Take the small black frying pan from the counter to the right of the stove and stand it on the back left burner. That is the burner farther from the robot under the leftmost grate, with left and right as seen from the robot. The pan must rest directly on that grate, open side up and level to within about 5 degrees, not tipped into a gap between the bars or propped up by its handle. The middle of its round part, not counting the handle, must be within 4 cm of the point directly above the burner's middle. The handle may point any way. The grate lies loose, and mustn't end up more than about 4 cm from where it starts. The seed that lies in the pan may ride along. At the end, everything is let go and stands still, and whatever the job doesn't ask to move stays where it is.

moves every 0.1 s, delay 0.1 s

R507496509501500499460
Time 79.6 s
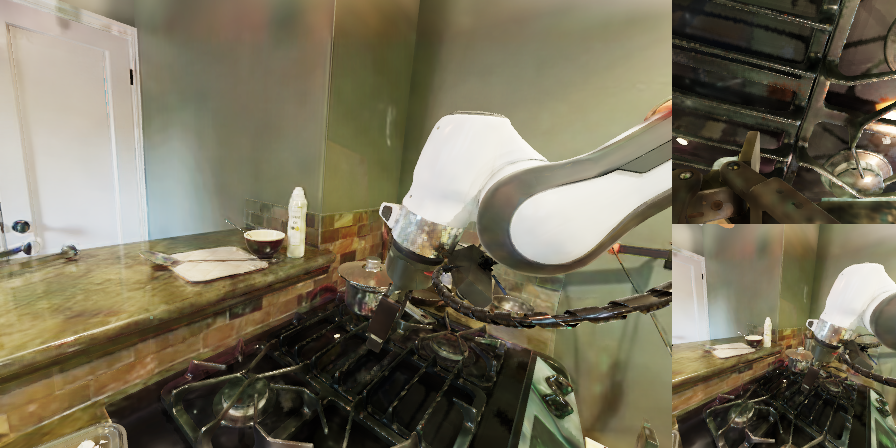C512 R524571356479596521455509411087e634464294

R514491518501499498460
R528484535503498495460
R541477550504497493460
R551472562505496491468
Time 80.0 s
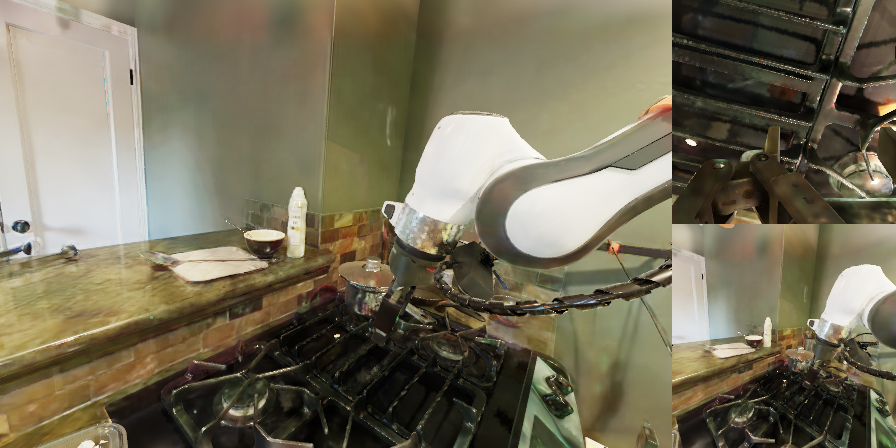C512 R526571359480596521455510411064e634464294

R556469567506496491478
R559472569507495490488
R559475569507495490500
R560481569506494489500
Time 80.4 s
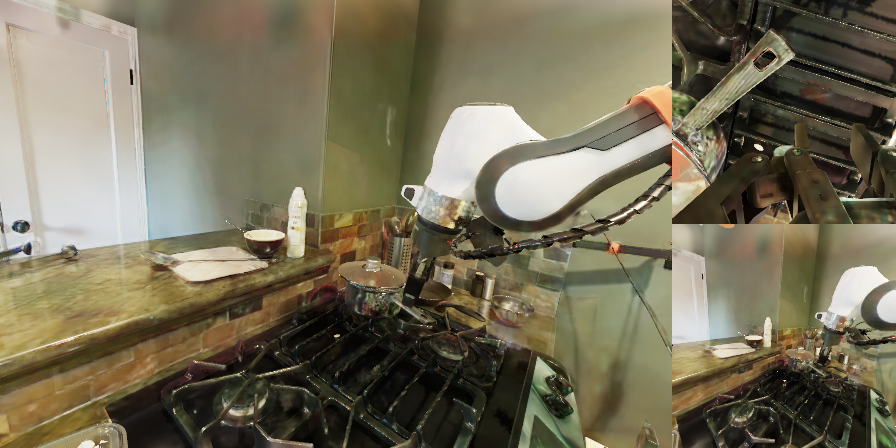C512 R543564380487596526459519411032e638465292

R559484570506494489500
R559489570506494489500
R558493572506494488500
R556496573506494488500
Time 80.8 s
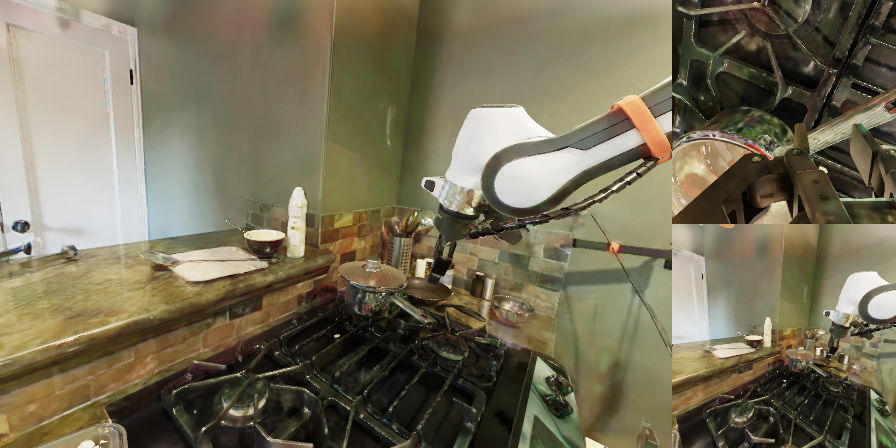C512 R558560398493595531465527410032e638465291

R554498576506494489500
R553499578506494490500
R553500579507494490500
R551500576507494490500
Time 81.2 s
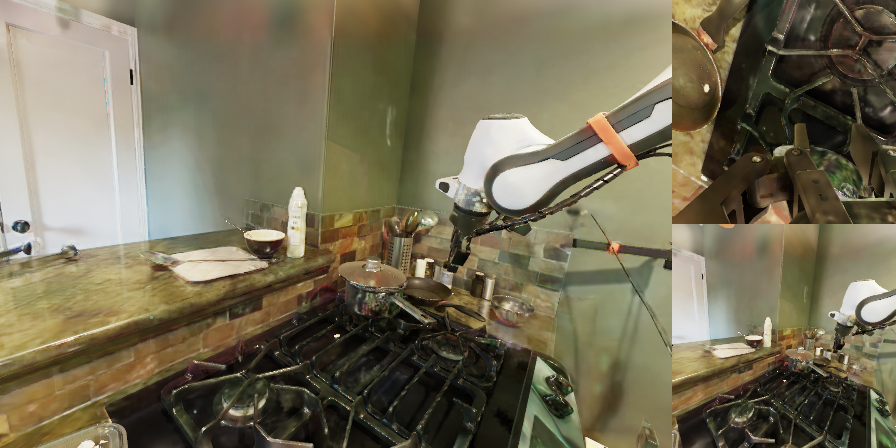C512 R576559417500593537472535411032e634463296

R548500572506494490500
R537500559505495491500
R528499548504496493500
R516498533503497495500
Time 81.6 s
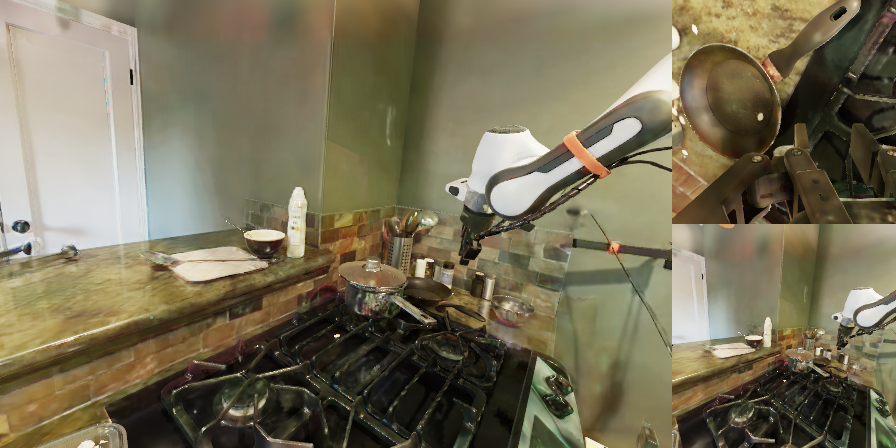C512 R592559437506590542479543412032e628462306

R508497521502497496500
R504496514502498497500
R503496510502498498500
R503496509
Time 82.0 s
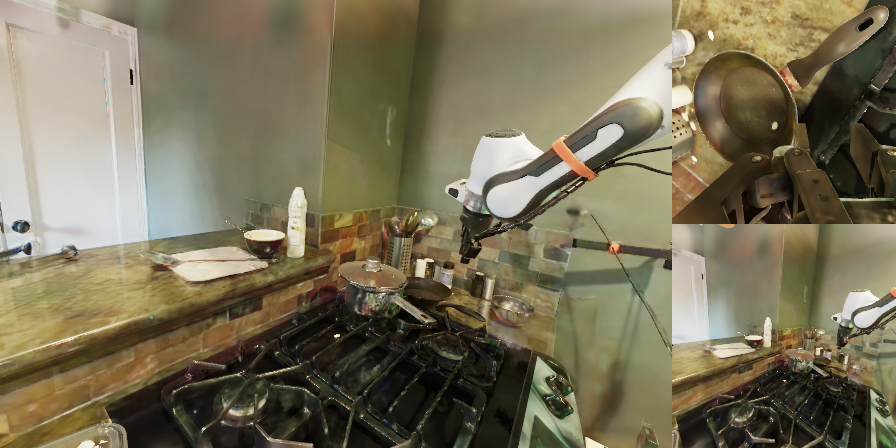C512 R594560441508590543481544412032e626462310

R503496508
R503497507
R503499505
R502500503
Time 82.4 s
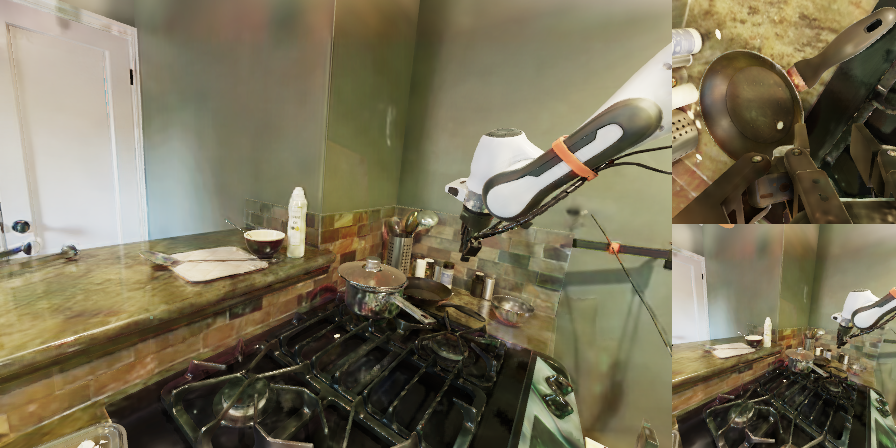C512 R594559443508589545483545413032e626462310

hold
hold
hold
hold
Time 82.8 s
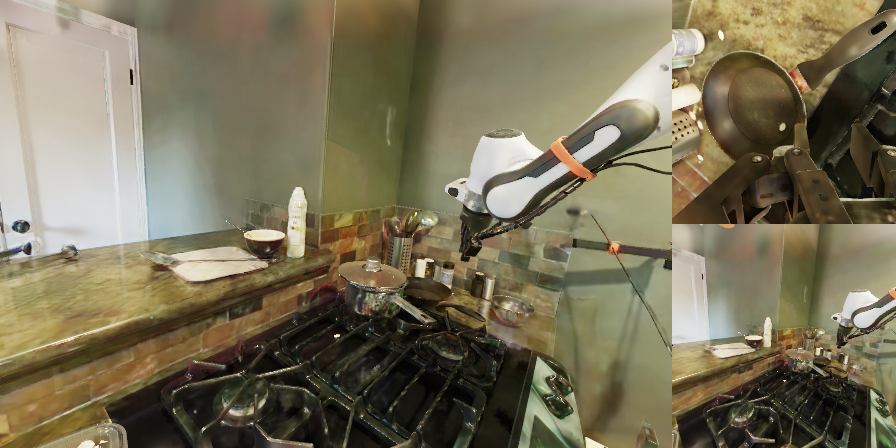C512 R595559444509589545483546413032e625462312

hold
R496508506499499500500
R493516511498498500500
R486531522496496501500
R480543531494495501500
R475553538492494502500
R472558543492494501500
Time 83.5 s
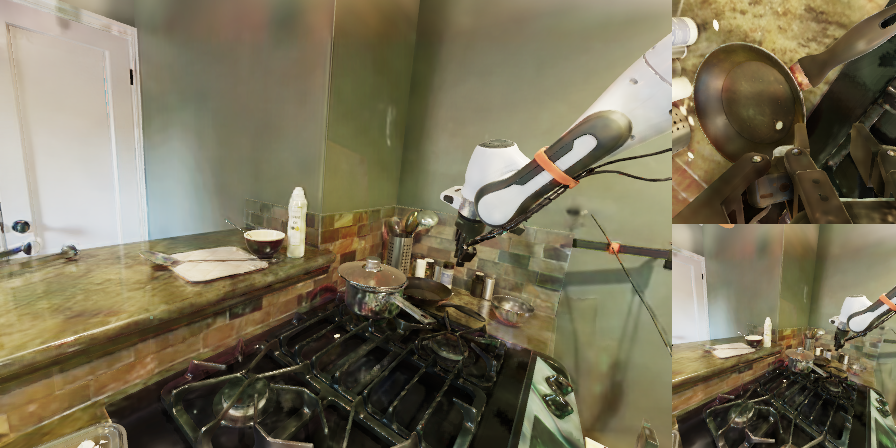C512 R593566448507590543487543411032e621463319

R474559542493495501500
R477558540495496501500
R482555535496498501500
R486552530497499501500
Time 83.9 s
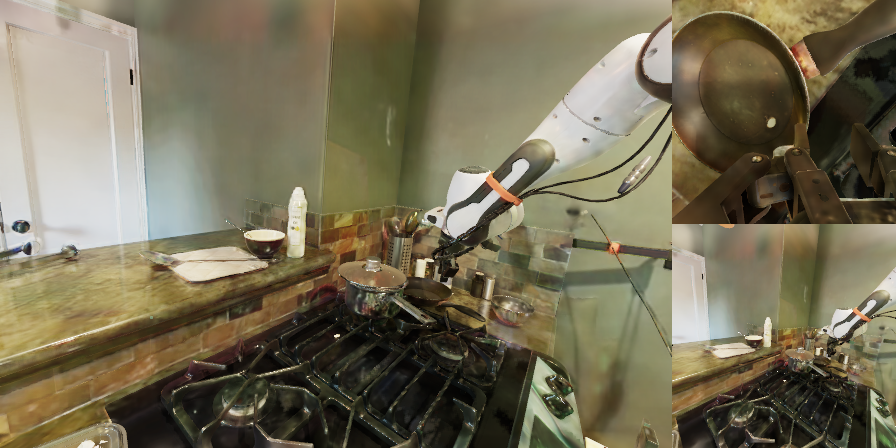C512 R587583459504593537492537408032e610468336

R489543524
R492535519
R494521513
R495510507
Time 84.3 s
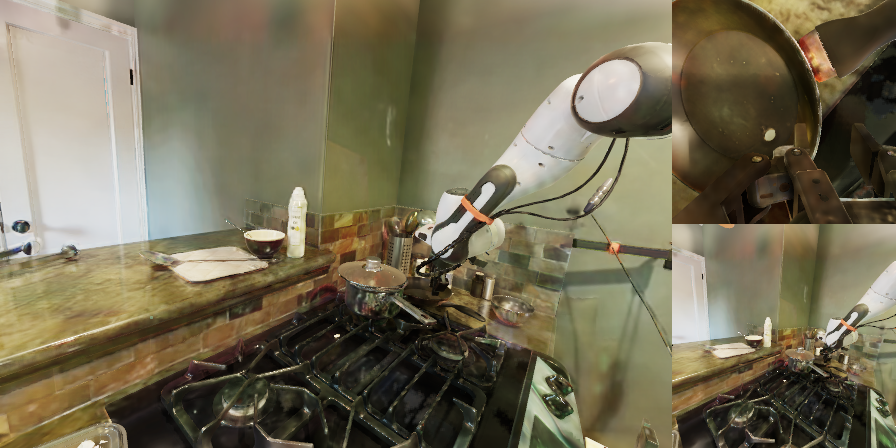C512 R586597465504593536493536407032e604474348

R494501503
R494498501
R494497499
R494498498
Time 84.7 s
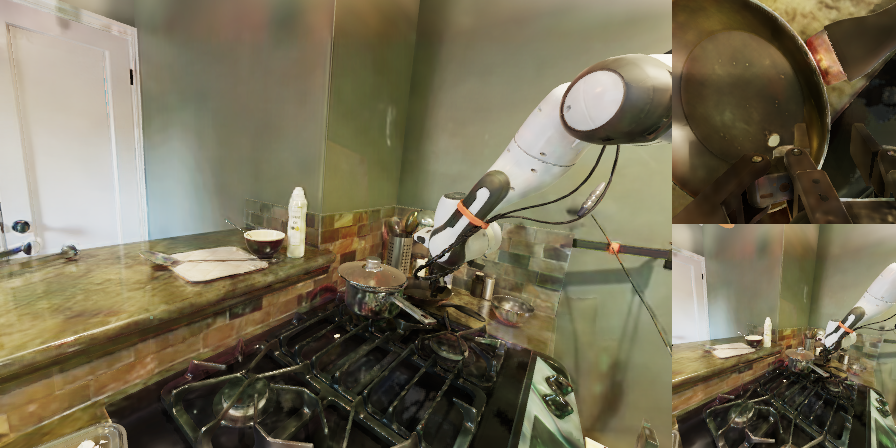C512 R586598467504593536493536407032e603476350

R496499498
R498499498
R499499498
R500499498
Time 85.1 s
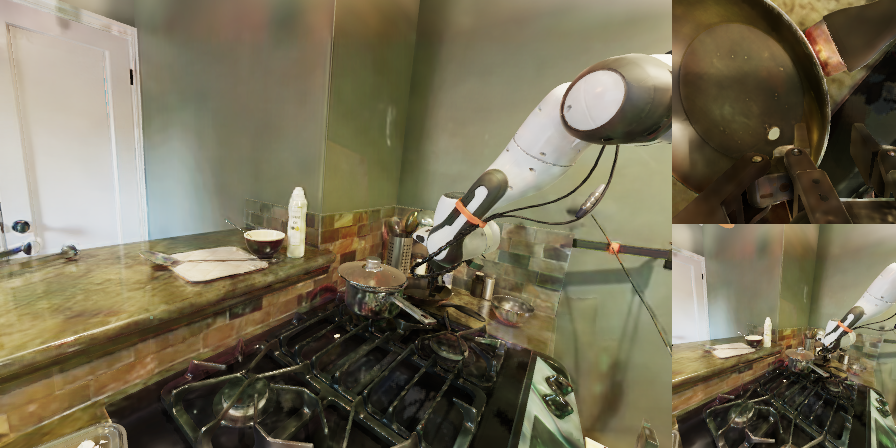C512 R584598467503593536492536407032e603476350

R500499498
R501499498
R501499498
R501499498
R501499498
R500499498
R500499498
R500499498
hold
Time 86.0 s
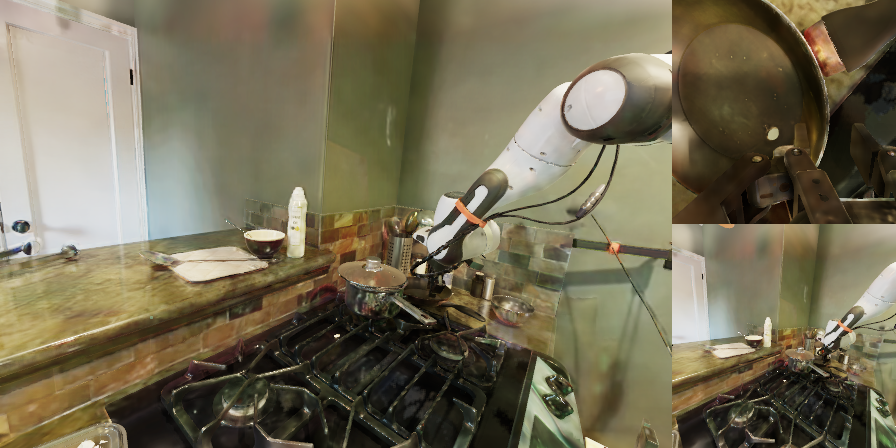C512 R584598467503594535492535407032e603476350

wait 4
R500507502
R500513504
R501521507
R501528511
R501532515
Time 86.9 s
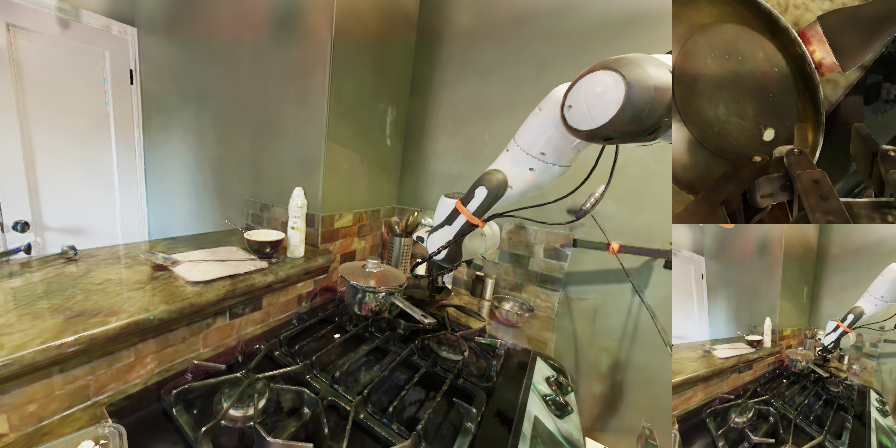C512 R584600466503594534492534406032e603476351

R500533520
R499529521
R498526521503499500500
R498518519503499500500
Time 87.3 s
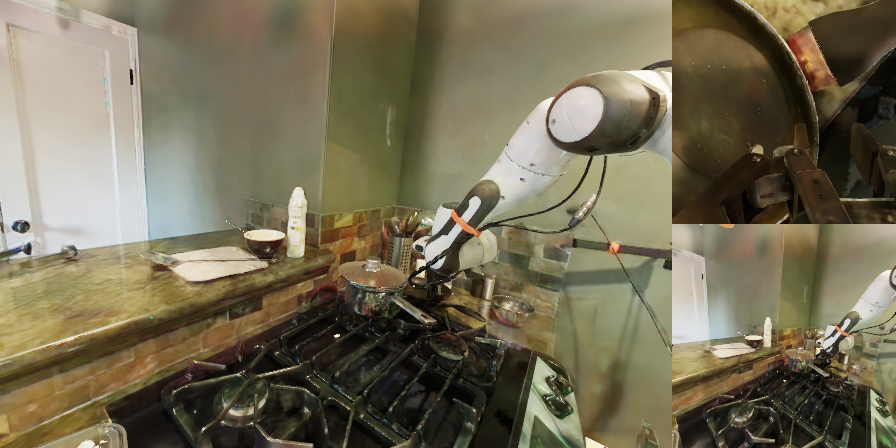C512 R585607467503594533492533406032e601479355

R497512516503499500500
R498508514503500501500
R498506513503500501500
R498505512503500501468
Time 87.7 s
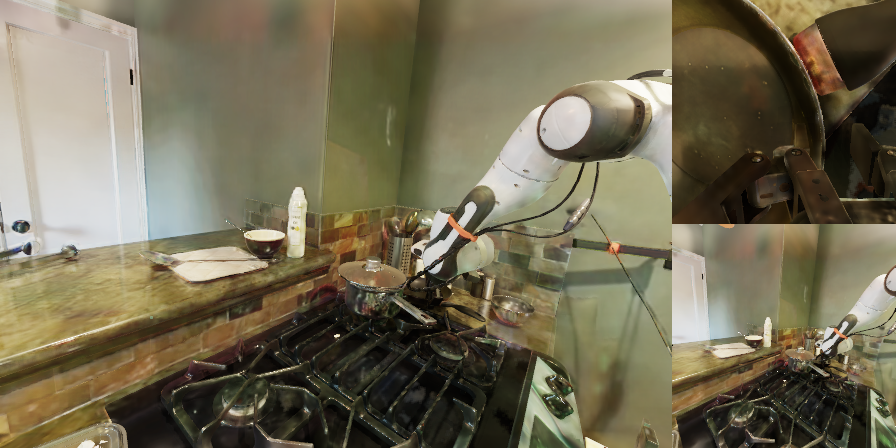C512 R585609469504594533493533406032e600481357

R498506512503500501468
R498506510502500501472
R499506507501500500482
R500504504501500500492
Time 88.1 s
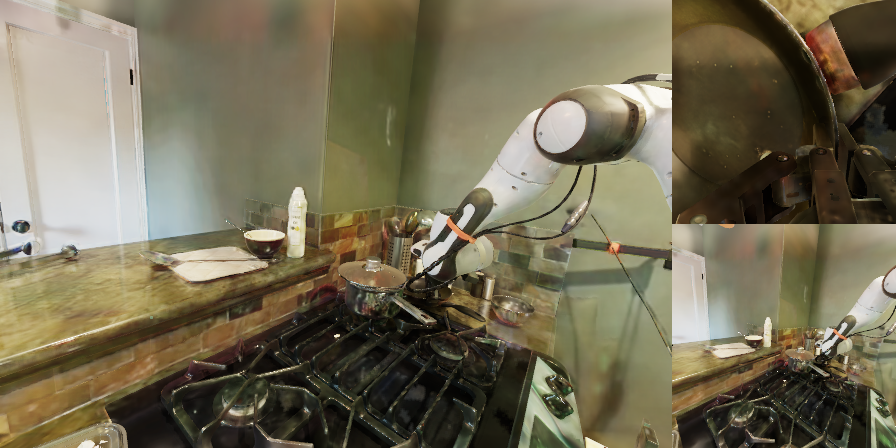C512 R585610471503593535492536407007e600482358

R501505499499500500494
R501505497499500500494
R502505497499500500495
R501505497
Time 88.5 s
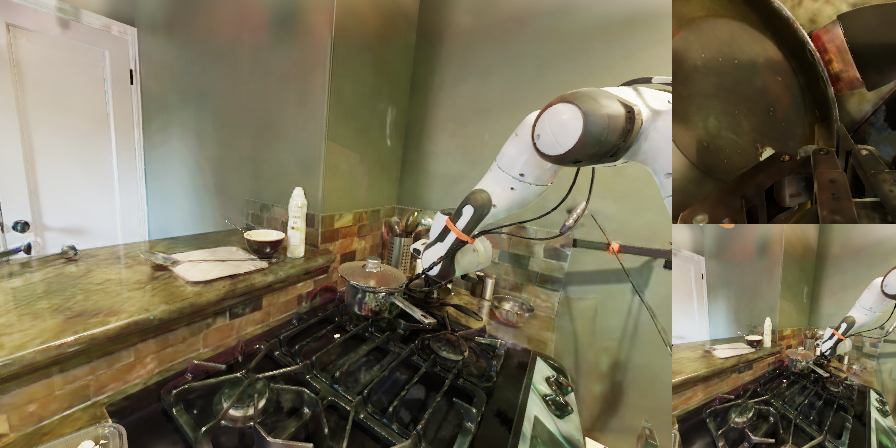C512 R584610472502593536493536407006e600483359

R501505497
R501504497
R502504497
R502504497
R502504497
R502504497
R501504497
R501504497
R502504497
R502504497
R501504497
R501504497
R501504497
R501504497
R502504497
R502504497
R501493497500501499494
R501481498501501499494
R501461498503501499494
R501441499505501499494
R500424498507501499495
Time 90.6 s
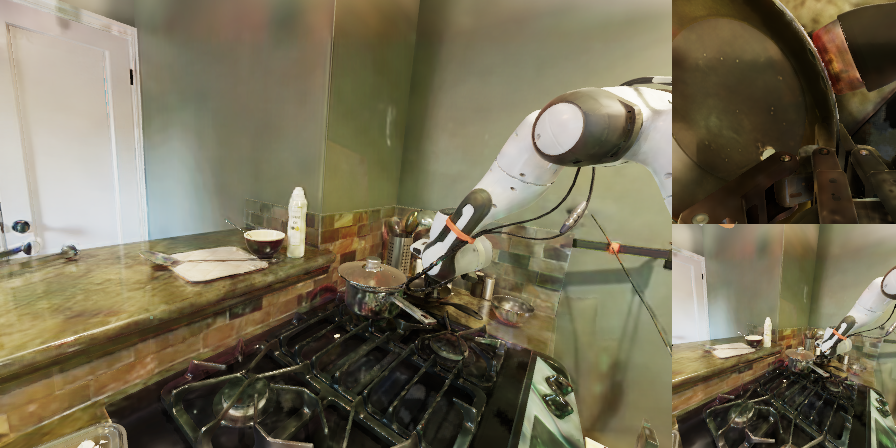C512 R584608473502593537493537408005e600482358

R500413496507501499500
R499417493507501499500
R500426491506501500500
R502445489505500500496
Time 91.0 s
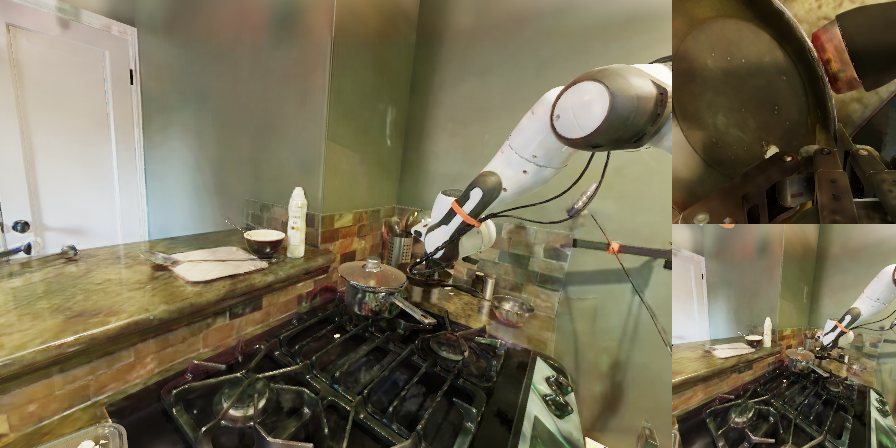C512 R584593475503591542493542410004e602477352

R503461489503500500496
R503472490
R502476492
R501476493
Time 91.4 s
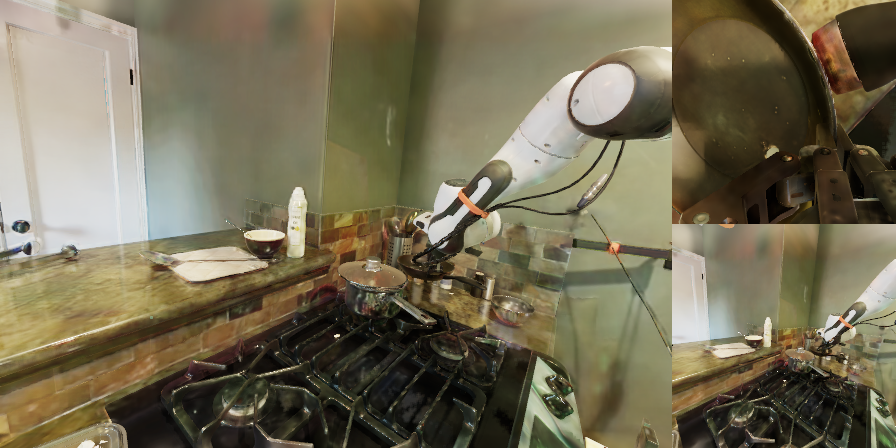C512 R584587474503590543493543410004e604474348

R501474495
R500474495
R500477496
R500483496
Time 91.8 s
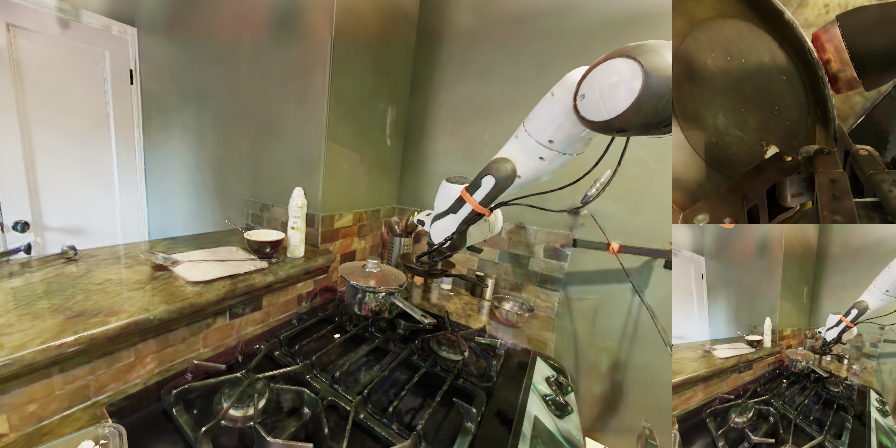C512 R584584473504590544493544410004e604473346

R500491498
hold
R499503502
R499505503
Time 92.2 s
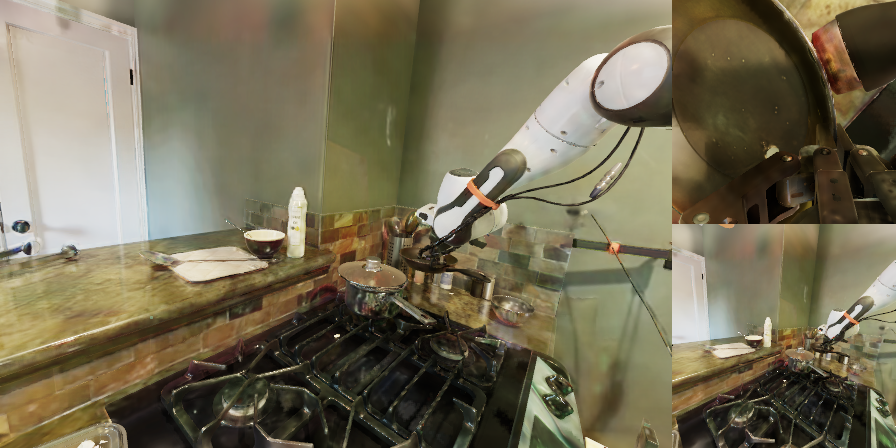C512 R585580472503589545493545411004e606471343

R499504504
R499503505
R499503505
R499502505
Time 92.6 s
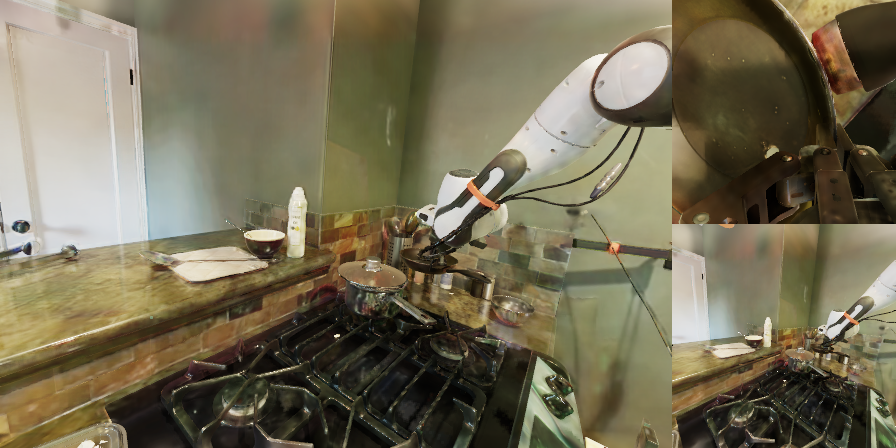C512 R585581471503590544493544411004e606471343

R499501505
R498500505
R498499505
R499499504
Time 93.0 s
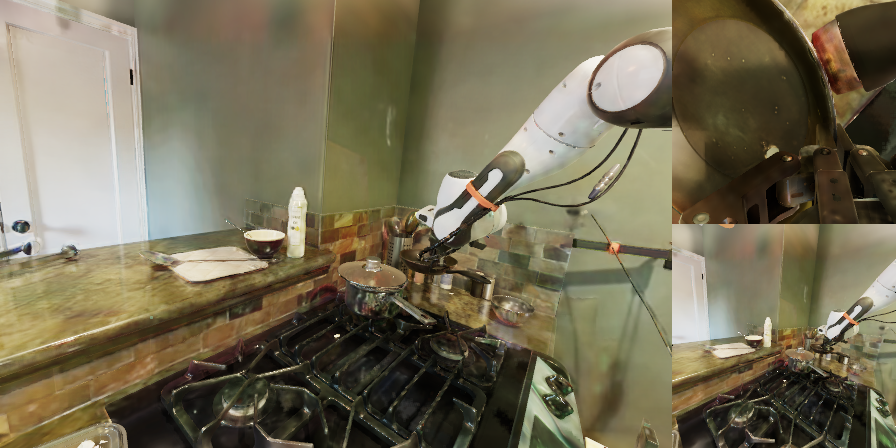C512 R585581472504590544493544411004e606471343

R499499503
hold
hold
hold
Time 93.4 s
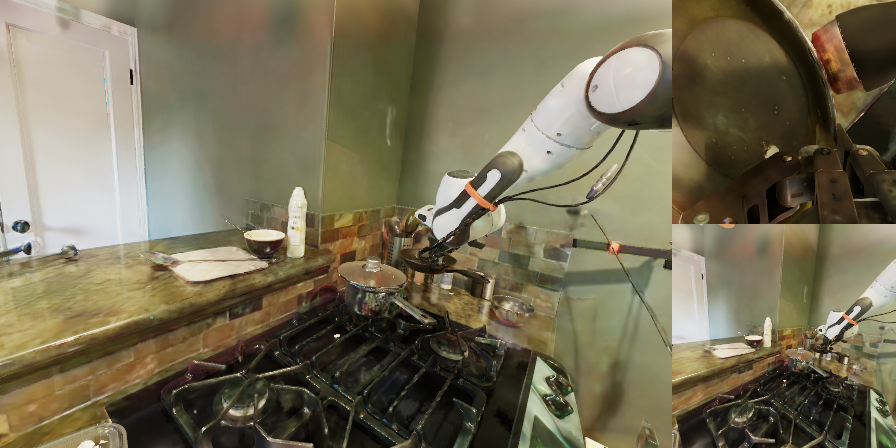C512 R584581473504589545493545411004e605471344

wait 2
R497492495
R494483491
R488466483500499500496
R483451475
R478440462499497499496
R474434453498496500496
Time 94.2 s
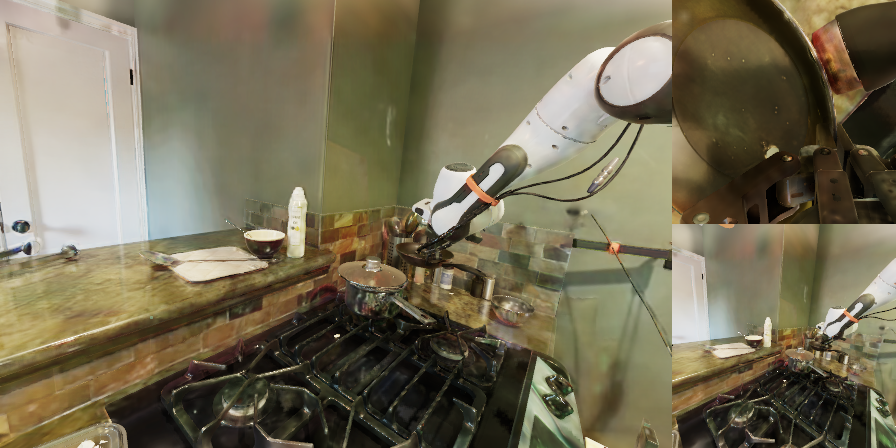C512 R581576472503589546494546412004e606470342

R469439441498494500496
R465447431497492500496
R460462421497490499496
R456473415497488499496
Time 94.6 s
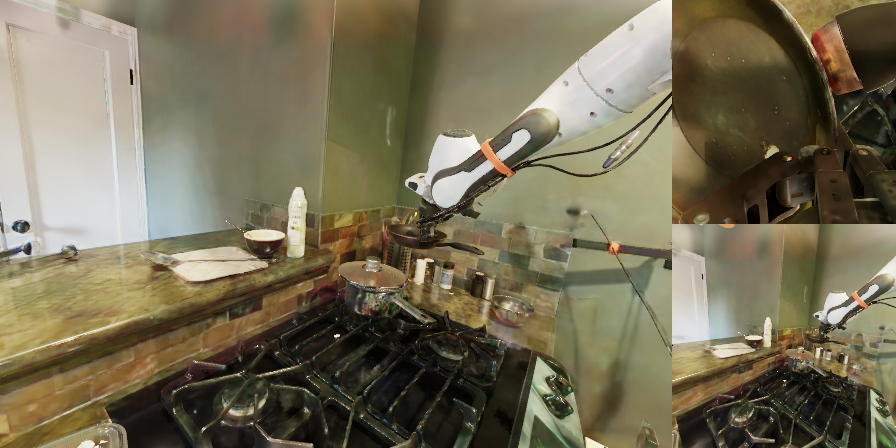C512 R568556460500588547499547412004e613464328

R454486412498486499496
R453494411498485499496
R454499411498485498496
R455500412498485498496
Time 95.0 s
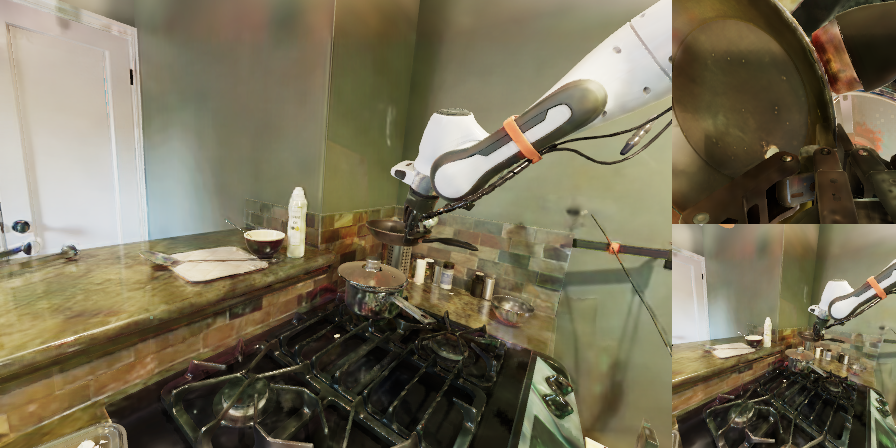C512 R553551442493588546509547412004e619462317

R456499414499486498496
R457498415500486498496
R458498417500486498496
R458498418500485498496
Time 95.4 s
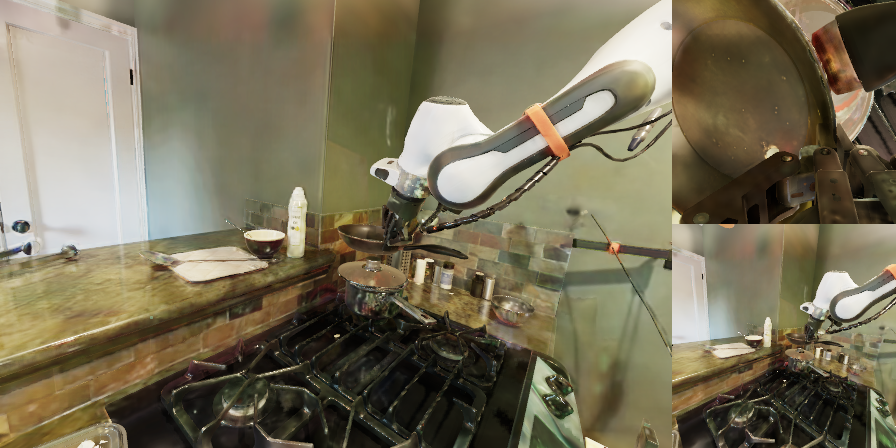C512 R535551419486589544523546414004e623461310

R459498420500485497496
R458498421500486497496
R458500421499486498496
R457502422499486498496
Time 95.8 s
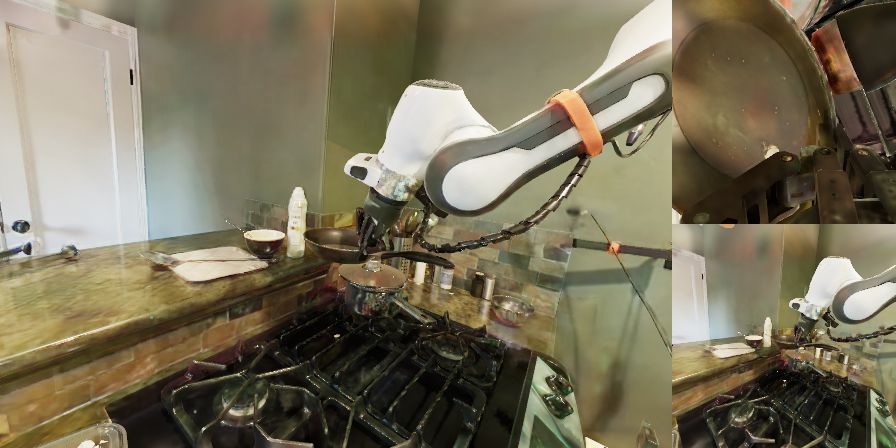C512 R515551393479588542538547420004e624462305

R457510424499487498496
R457517426499488498496
R460529433498489497496
R460538441498490498496
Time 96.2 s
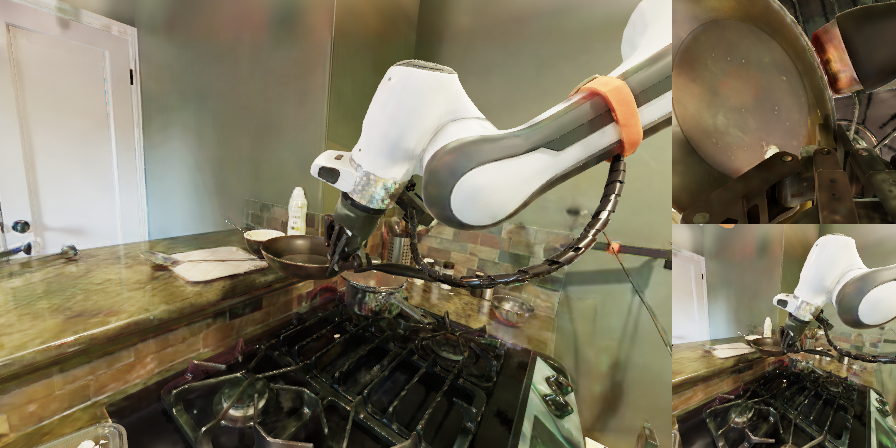C512 R502552373473588539548547426004e623462304

R464546454499492498496
R466551463500493498496
R471556471500495498496
R473560475500496499496
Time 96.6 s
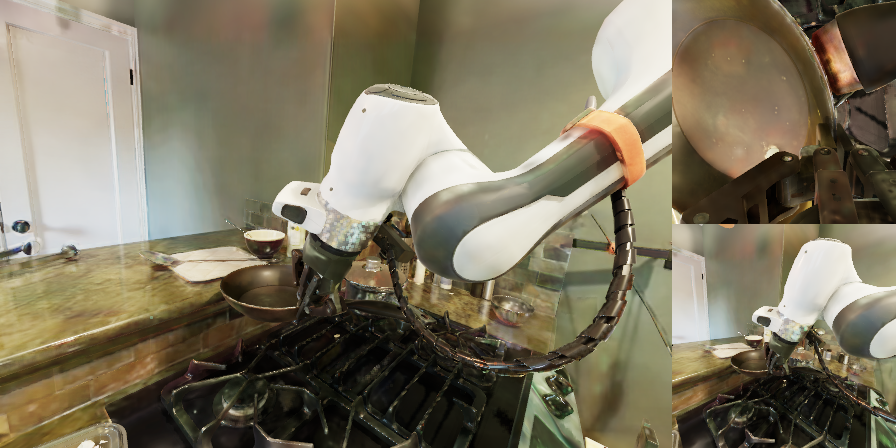C512 R491564356471589535555546430004e615462306

R478558481
R482555487
R488543493
R491532498
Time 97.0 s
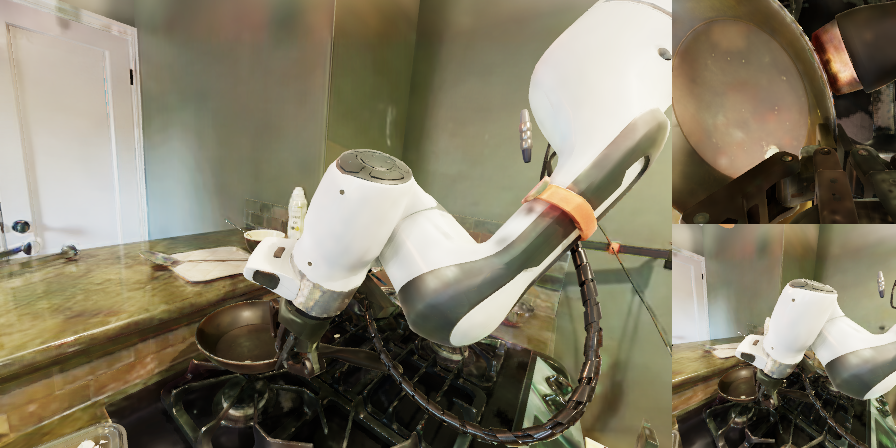C512 R485583348470589534558545432004e601464313

R494522501
R496516502
R498513503
R499512503
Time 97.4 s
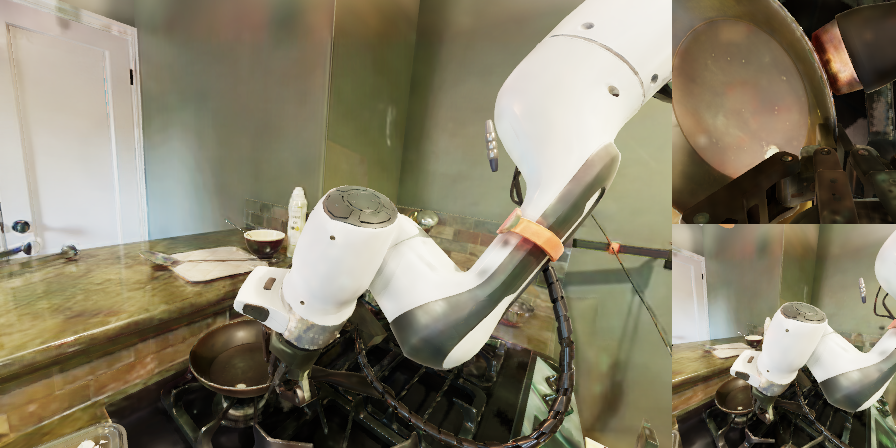C512 R483592347470590533558544431004e594467317

R500508504
R500504504
R501501504
R502500504
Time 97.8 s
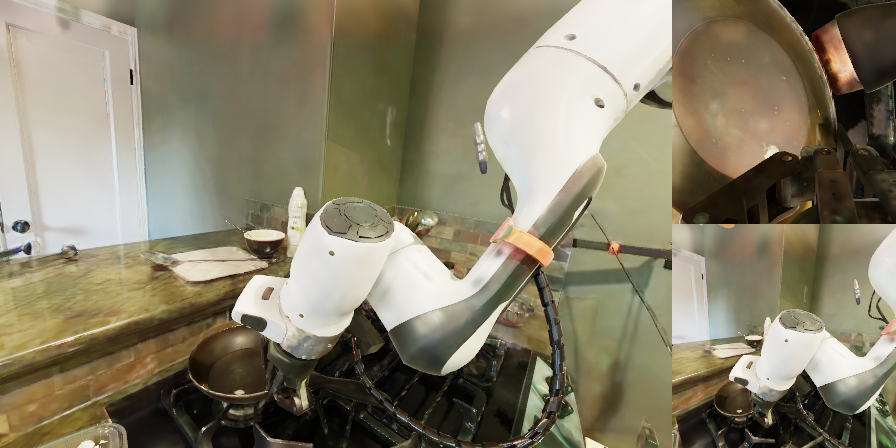C512 R482594347470589533557545431004e592467318

R502500503
R502500502
hold
hold
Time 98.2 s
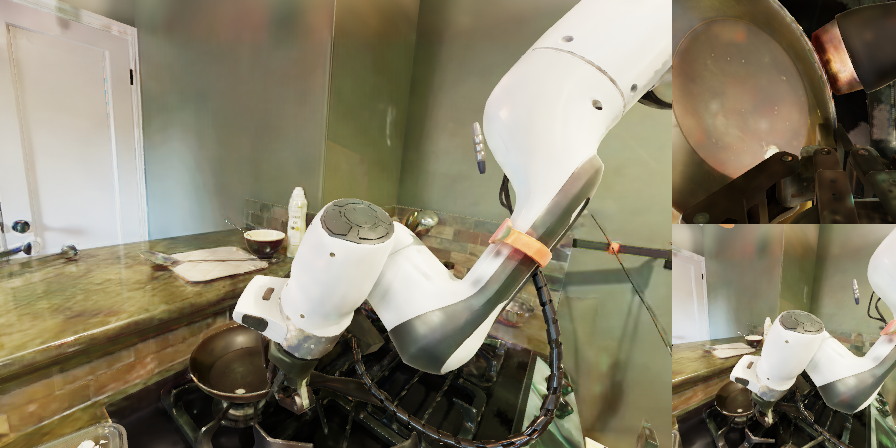C512 R482594347470589534558545432004e592468319

hold
hold
R501499500500500500527
R501499500500500500527
R502499500500500500525
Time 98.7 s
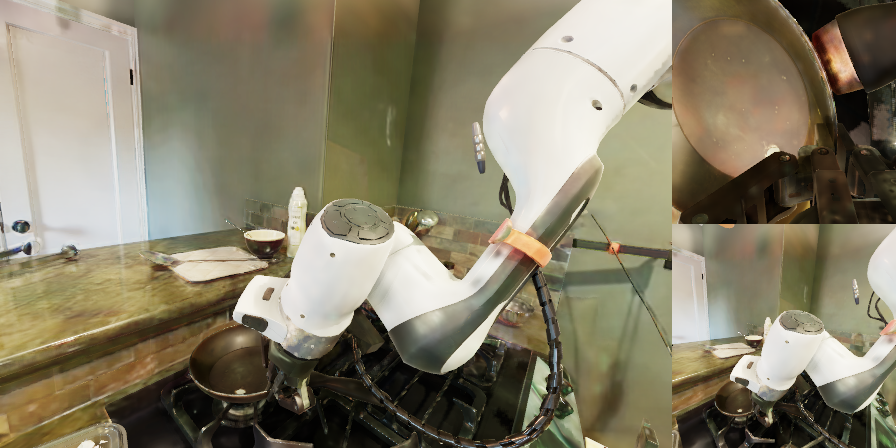C512 R482594348470589534558545432011e592468319

R504501499500500499515
R508493495500500499506
R511484491
R516469485
